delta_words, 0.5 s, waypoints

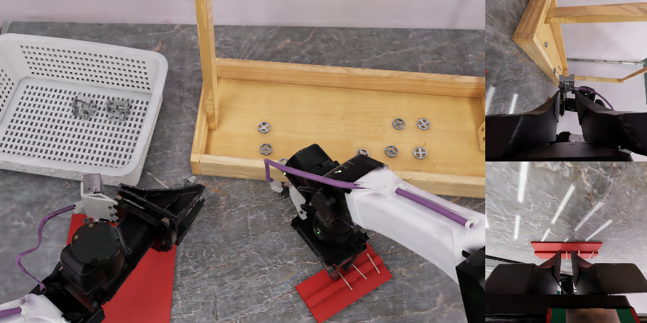R 151 815 241, 1 100 0, 83 -1 55, 21. L -78 701 316, 47 20 86, 10 -98 17, 31. Camera 841, 0 88 47, 100 0 0

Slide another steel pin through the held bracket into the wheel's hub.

R down 5 tipaway 0 close 1 L right 0 tipaway 0 close 31
